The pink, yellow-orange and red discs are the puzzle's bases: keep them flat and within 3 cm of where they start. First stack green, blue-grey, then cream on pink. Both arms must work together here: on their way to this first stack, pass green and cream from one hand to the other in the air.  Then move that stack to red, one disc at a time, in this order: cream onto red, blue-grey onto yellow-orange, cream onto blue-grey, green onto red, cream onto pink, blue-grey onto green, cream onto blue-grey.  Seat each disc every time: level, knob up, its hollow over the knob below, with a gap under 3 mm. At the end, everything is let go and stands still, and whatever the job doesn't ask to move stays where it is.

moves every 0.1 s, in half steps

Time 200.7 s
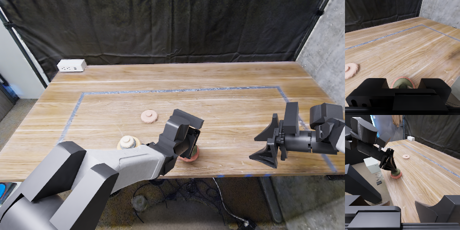C547 R564626331423548542548499588074 L516642346544556570584501446022

L499512498
L499514498
L499504498500500500534
L500496500502500499534
L500480500505500496532
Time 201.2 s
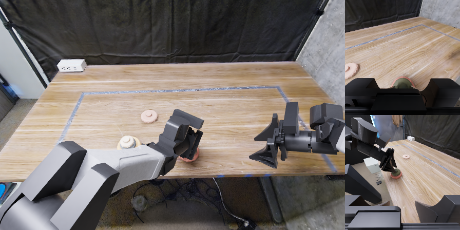C547 R564626331423548542548499588074 L516642346544556570584501446052

L501462502508500494510
L502426504515500489500
L502390505524500485500
L468384508522492486500
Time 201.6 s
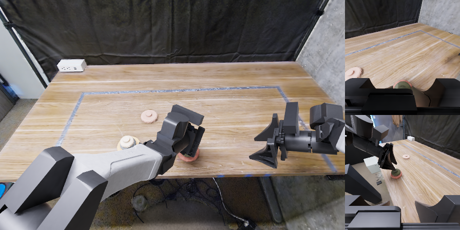C547 R564626331423548542548499588074 L516633347547549573584501446054

L432400509517484490500
L406446505505478496487
L387492502493474503487
L388524495485474507495
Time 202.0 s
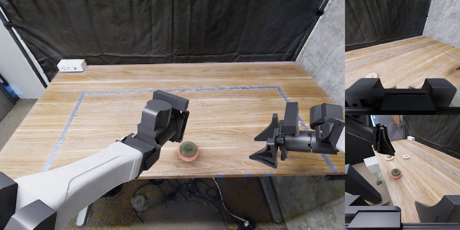C547 R564626331423548542548499588074 L505619351541541582589501455039

L420534488484482507506
L423528484485482507500
L418518488486480504500
L402512491488478503500
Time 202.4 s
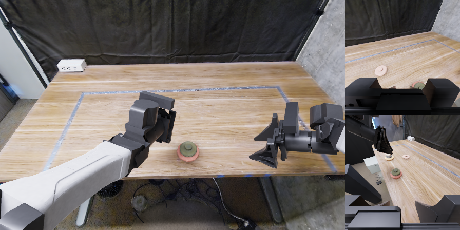C547 R564626331423548542548499588074 L493621352532546583593501464040

L417512491490480502500
L420514488488482503500
L419518486487482501500
L407518487486478502500
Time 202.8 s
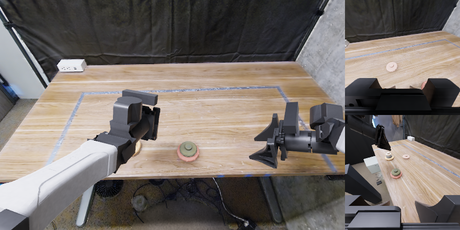C547 R564626331423548542548499588074 L480621353522549584597501475040

L423514489487482501500
L426514487489484500500
L427512489489484500500
L416510494489480500500
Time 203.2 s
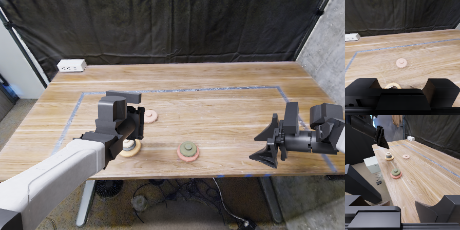C547 R564626331423548542548499588074 L467623353512554584599501485040

L415526496491480500500
L432536500494484501500
L459536501496490500500
L482550499
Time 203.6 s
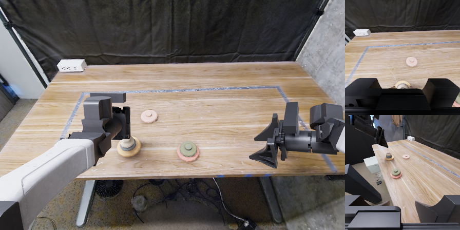C547 R564626331423548542548499588074 L457626354504555583600501495040

L495558498
L498558496
L497550499
L498534501
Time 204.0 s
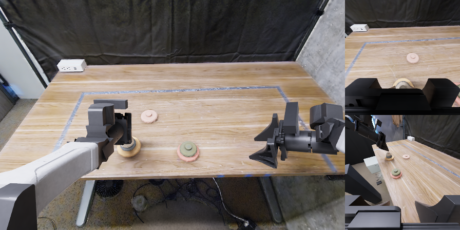C547 R564626331423548542548499588074 L457633354504558582600501495040

L499526503
L499526503
L500530500
L500536496
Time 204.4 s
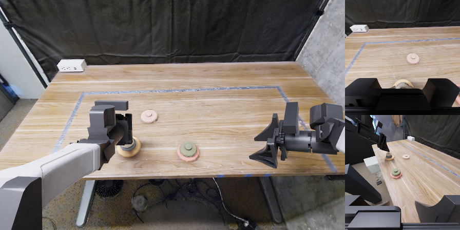C547 R564626331423548542548499588074 L457635355504556583600501495040

L500536496
L499530494
L498522496
L498518495
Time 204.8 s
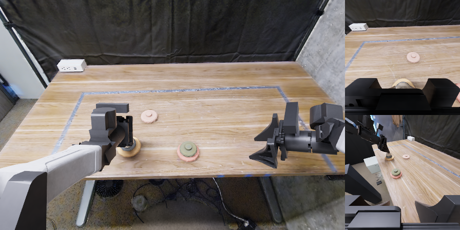C547 R564626331423548542548499588074 L457637355504556583600501495040

L498516495
L499516494
L499518492
L499518492
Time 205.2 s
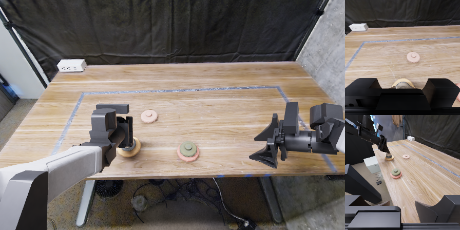C547 R564626331423548542548499588074 L457638355504556583600501495040

L498512496
hold
hold
L501496502
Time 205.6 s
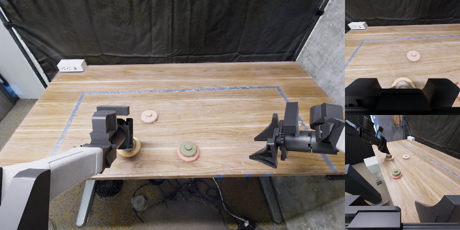C547 R564626331423548542548499588074 L457639354504557582600501495040

hold
hold
hold
L501494502500500500460
L500490504502500499460
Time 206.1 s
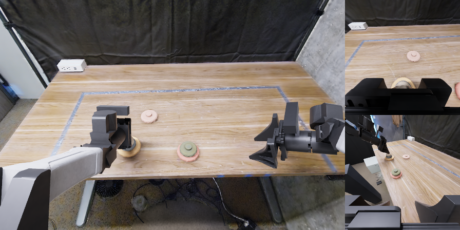C547 R564626331423548542548499588074 L457639354504557582600501495025

L501486506502500499473
L501482508504500498479
L501466508508500499479
L501452508513500499479
L501414508522500499490
L500380511532500499490
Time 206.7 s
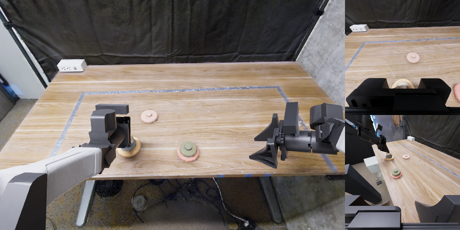C547 R564626331423548542548499588074 L457635355504553585600501495022

L513386534528502499490
L525414557517506499490
L529448566506506499490
L537480569496508500490
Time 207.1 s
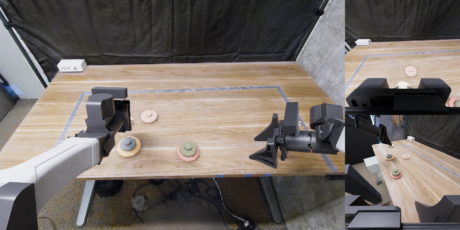C547 R564626331423548542548499588074 L459621364506542590600501493022

L540506565487508501490
L543516571483508501490
L530512548486506502490
L530512548487506501490
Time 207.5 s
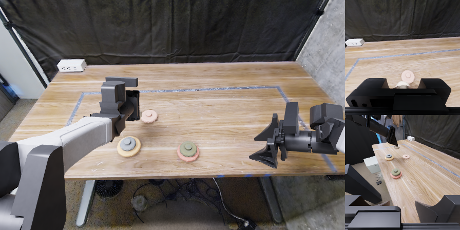C547 R564626331423548542548499588074 L465623375509548588599501489022

L531516550486506502490
L537520562486506502490
L529516540487506501490
L521524521490504502490
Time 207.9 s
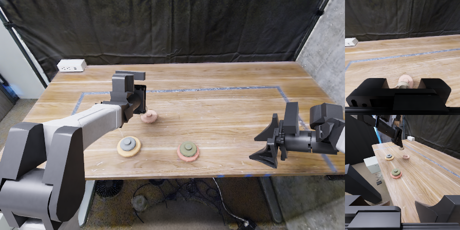C547 R564626331423548542548499588074 L469626384511551585599501487022

L515528513492502501490
L513530520494502501490
L514528522494504501490
L513516520
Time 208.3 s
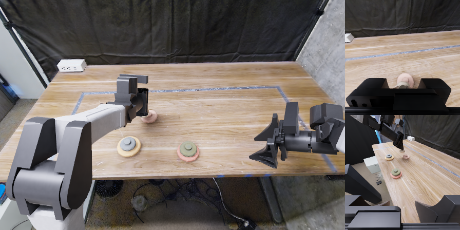C547 R564626331423548542548499588074 L470633386511555583599501487022

L512506517
L510504513
L511504510
L512508512
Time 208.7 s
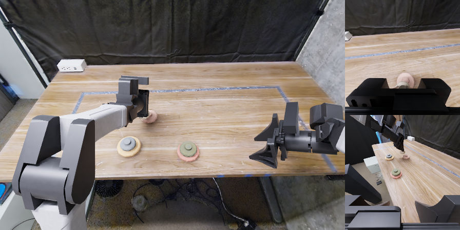C547 R564626331423548542548499588074 L470635386511556582599501487022

L511506515
L510500513
L510494513
L509490511
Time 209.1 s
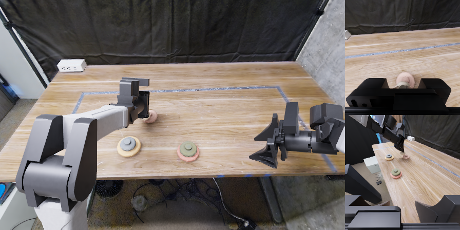C547 R564626331423548542548499588074 L471637387511557582599501487022

L509490511
L509492509
L509492509
L509492509
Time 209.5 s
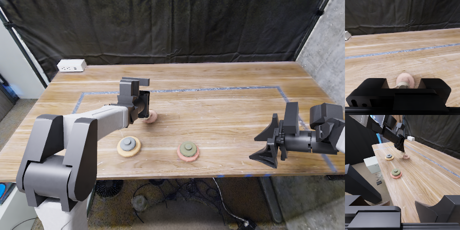C547 R564626331423548542548499588074 L471637387511556582599501486022

L508492507
L505492506
L502492504
L501496502
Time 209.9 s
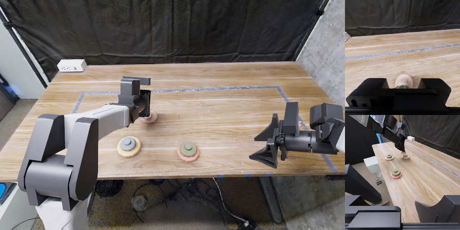C547 R564626331423548542548499588074 L472636388512555583599500485022

hold
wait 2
L503502512
L505504522502500499490
L506504519
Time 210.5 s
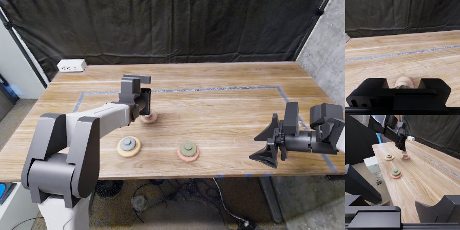C547 R564626331423548542548499588074 L472635390512554583599500485022

L507510516
L507512515
L507510516500500500490
L506512513
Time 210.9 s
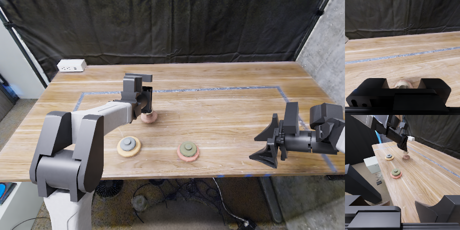C547 R564626331423548542548499588074 L473636393513553584599500485022

L503518507
L503520507
L502522505
L502516504
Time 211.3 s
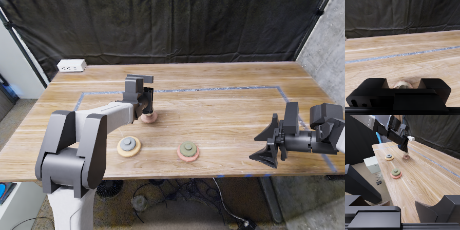C547 R564626331423548542548499588074 L474639395513554583599500485022

L501510502
hold
hold
hold
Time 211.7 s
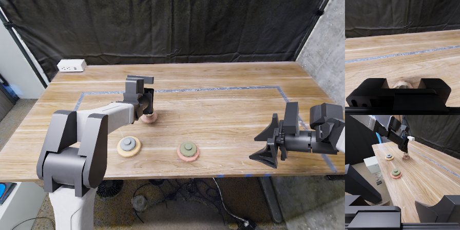C547 R564626331423548542548499588074 L474639395513554583599500484022

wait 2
L497510499496500502490
L497518499
L497526499494500501490
L498532495492500501490
L498526495494500501490
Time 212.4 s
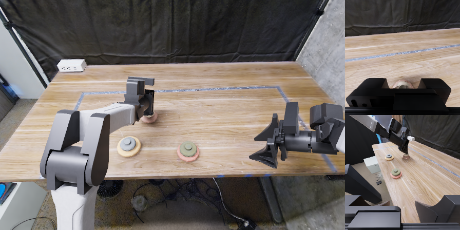C547 R564626331423548542548499588074 L474642395513555582599500484022

L498516495
L498508495
L496508495
L497500497498500501520
L497490497500500500520
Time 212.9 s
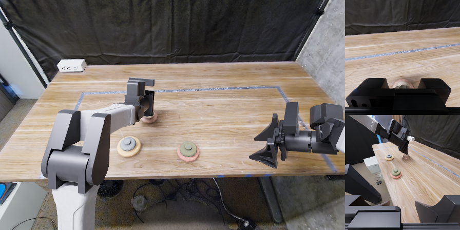C547 R564626331423548542548499588074 L474643395513556582599500484031

L497474499503500501527
L497460499506500499508
L498424501513500499500
L498388501519500498500
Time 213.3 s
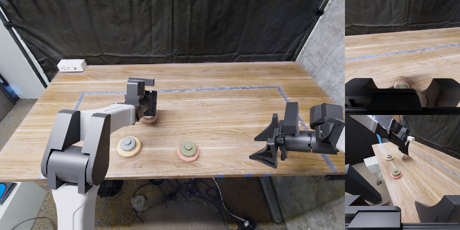C547 R564626331423548542548499588074 L474642395513555583599500484049

L487380475519498498500
L474388448516496497500
L469422435508494499500
L461466423500494500500
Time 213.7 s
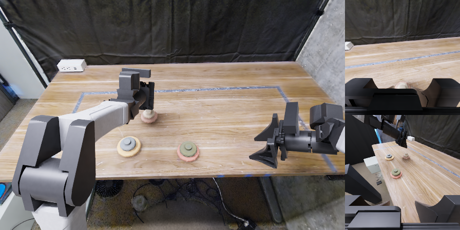C547 R564626331423548542548499588074 L474626390514547587599500484049

L457496418492494501500
L449510405487492501500
L456502430492492501500
L457492429494492501500
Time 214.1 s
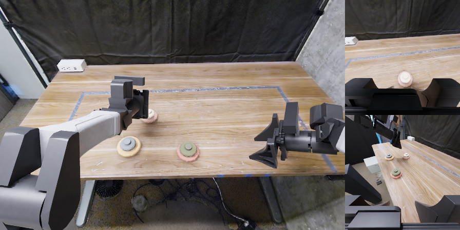C547 R564626331423548542548499588074 L469627379511550586599500487049

L457492423494492501500
L451500406492492501500
L458498427492492501500
L458502427492492501500
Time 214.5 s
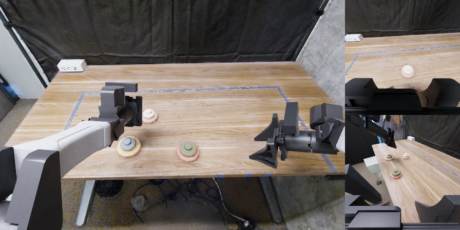C547 R564626331423548542548499588074 L464626369509551585599500489049

L460510419489494500500
L455520404487492501500
L457538414487492501500
L466550430489494500500
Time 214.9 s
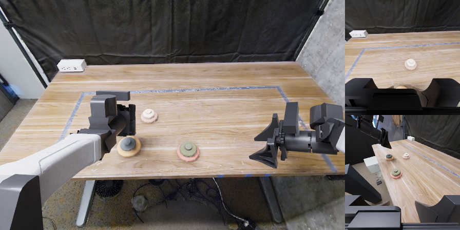C547 R564626331423548542548499588074 L459629359506554584600500493049

L476548447489496500500
L483546468494498501500
L489532485
L492532493
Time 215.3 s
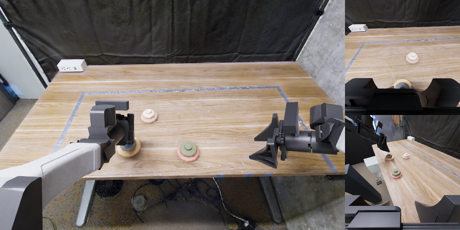C547 R564626331423548542548499588074 L458634355505556583600500494049

L494540492
L493540490
L494536487
L494530487
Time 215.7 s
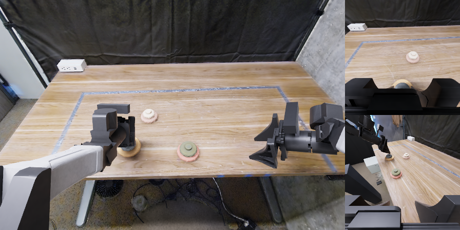C547 R564626331423548542548499588074 L458638356505556583600500494049

L494532487
L495536485
L495538485
L494532483
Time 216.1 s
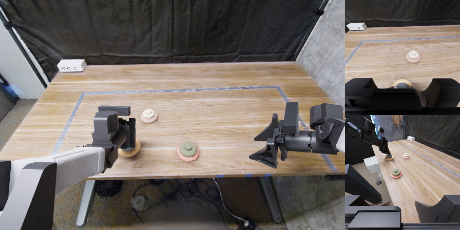C547 R564626331423548542548499588074 L458641356505555583600500494049

L494524483
L494518483
L494518483
L494518481
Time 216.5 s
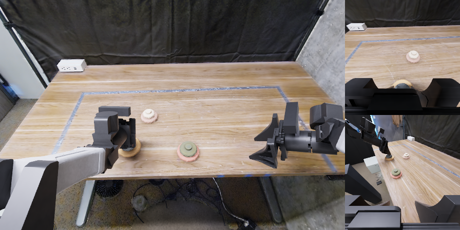C547 R564626331423548542548499588074 L458641356505555584600500494049

L495520480494498501500
L494518483494498501500
L495508489
L497502497
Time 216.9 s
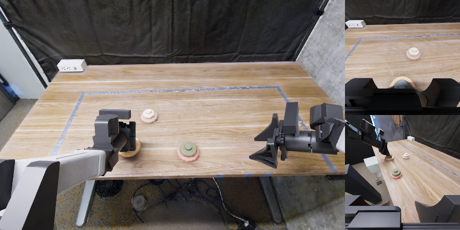C547 R564626331423548542548499588074 L457643354505557582600500494049

hold
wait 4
L498496501500500500460
L499492503502500499460
L500488504503500501466
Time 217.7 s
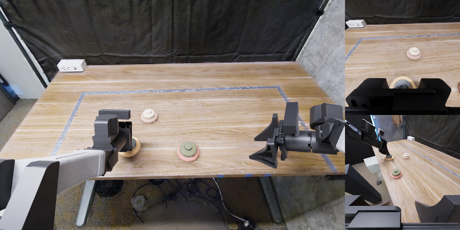C547 R564626331423548542548499588074 L457643354504557582600500494022

L501484508504500500479
L501470508508500499479
L502456510513502499479
L503424512522502499490
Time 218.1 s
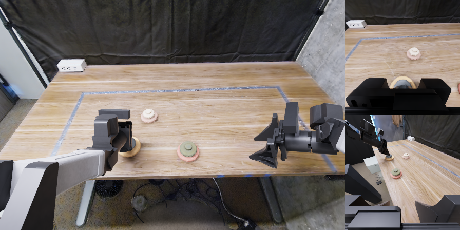C547 R564626331423548542548499588074 L457642354504556583600500494022

L502394514530500498490
L527388507530506498490
L549398498525514498490
L575436486513520499490
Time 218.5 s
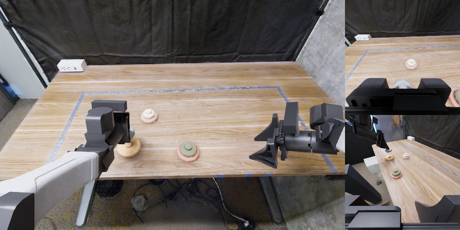C547 R564626331423548542548499588074 L459627355507544589600501492022

L596466479503526501490
L597484476498526501490
L592488476496526502490
L589480478498524501490
